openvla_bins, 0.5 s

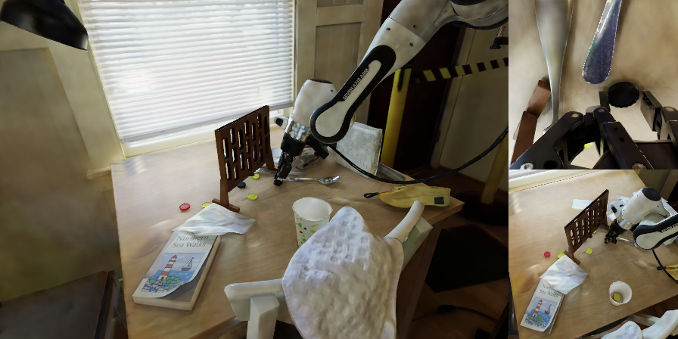R 80 33 955, -31 82 48, -8 48 -88, 37. Camera 501, -6 -88 -47

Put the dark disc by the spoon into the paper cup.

131 114 116 127 129 127 0
